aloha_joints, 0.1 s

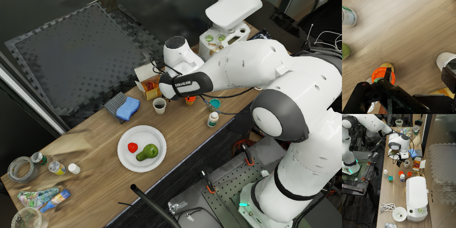R joints 11 14 -3 -127 -1 136 31, 524 73 106, -8 -2 -100, 39 92 -5, 77. Camera 55 379 1046, 40 -23 -89, -50 -87 -1
[0.200, 0.238, -0.061, -2.217, -0.020, 2.374, 0.547, 0.92]

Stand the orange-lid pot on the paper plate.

[0.161, 0.210, -0.088, -2.281, 0.005, 2.456, 0.555, 0.92]
